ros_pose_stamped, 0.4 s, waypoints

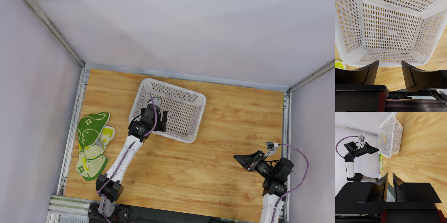R 348 -270 211, 60 70 -39, 3 -50 -86, 14. L 462 119 148, 44 -20 -88, -5 -98 20, 70. Camera 263 39 1414, 20 3 -98, 13 -99 0
right_pose: {position: {x: 0.3479, y: -0.2697, z: 0.2108}, orientation: {x: -0.820, y: 0.145, z: -0.280, w: 0.478}}
right_gripper: {position: 0.0137}
left_pose: {position: {x: 0.4620, y: 0.1188, z: 0.1480}, orientation: {x: 0.969, y: -0.002, z: 0.225, w: 0.102}}
left_gripper: {position: 0.0699}

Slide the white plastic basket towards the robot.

right_pose: {position: {x: 0.3534, y: -0.2694, z: 0.2255}, orientation: {x: -0.803, y: 0.114, z: -0.263, w: 0.522}}
right_gripper: {position: 0.0000}
left_pose: {position: {x: 0.4696, y: 0.0975, z: 0.1492}, orientation: {x: 0.971, y: -0.042, z: 0.208, w: 0.112}}
left_gripper: {position: 0.0700}
